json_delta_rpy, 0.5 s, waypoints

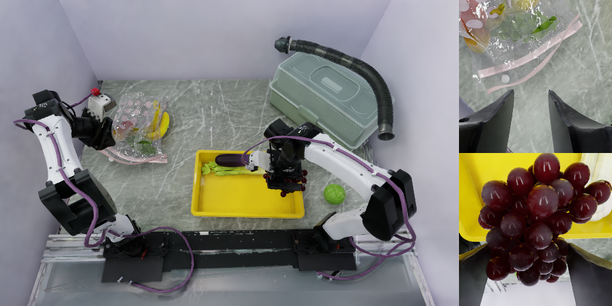R 177 -192 125, 2 9 -100, 100 -7 2, 79. L 289 381 207, 51 -41 -76, -62 -79 1, 39. Camera -206 22 942, 51 -2 -86, -2 -100 1

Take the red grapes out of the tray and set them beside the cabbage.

{"right": {"position": {"x": 32.3, "y": -72.5, "z": 14.4}, "rotation": {"roll": -1.0, "pitch": 1.8, "yaw": 3.0}, "grip": 0.44}, "left": {"position": {"x": 0.0, "y": -0.2, "z": 0.0}}}
